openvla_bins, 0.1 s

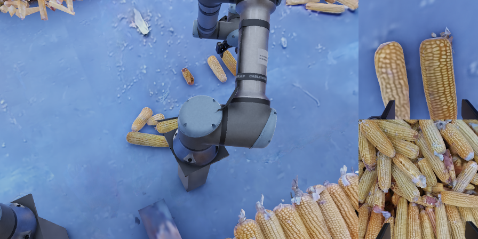R -385 463 403, 20 77 61, -90 39 -21, 87. L 251 -331 1617, 1 46 89, 95 -29 14, 79. Camera 1410, 0 -44 -90

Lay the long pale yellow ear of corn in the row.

128 128 128 128 128 128 255 123 129 128 128 128 127 230
